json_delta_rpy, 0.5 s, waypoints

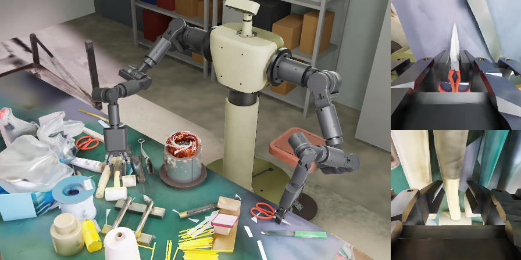R 628 -183 31, 24 25 -94, -73 68 0, 35. L 378 484 26, 0 -19 -98, 100 4 -1, 14. Camera 1495 1055 1265, -61 -55 -56, -67 74 0

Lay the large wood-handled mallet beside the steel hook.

{"right": {"position": {"x": -4.1, "y": -1.5, "z": 25.3}, "rotation": {"roll": 0.0, "pitch": -0.1, "yaw": 0.0}, "grip": 0.00}, "left": {"position": {"x": -0.1, "y": 1.1, "z": -3.8}, "rotation": {"roll": -0.2, "pitch": 0.0, "yaw": -0.1}, "grip": 0.55}}
